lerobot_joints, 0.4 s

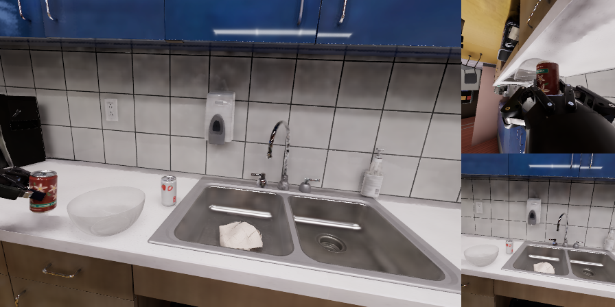R joints 55 23 -9 -123 -60 111 141, 485 217 121, 48 -71 -52, 83 56 0, 58. Camera 27 -340 384, 97 11 -23, 13 -99 6
{"j1.pos": 54.8, "j2.pos": 22.9, "j3.pos": -9.2, "j4.pos": -123.2, "j5.pos": -60.0, "j6.pos": 111.1, "j7.pos": 140.8, "grip.pos": 66}

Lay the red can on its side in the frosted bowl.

{"j1.pos": 49.2, "j2.pos": 15.6, "j3.pos": -9.2, "j4.pos": -126.7, "j5.pos": -52.9, "j6.pos": 120.9, "j7.pos": 136.1, "grip.pos": 20}
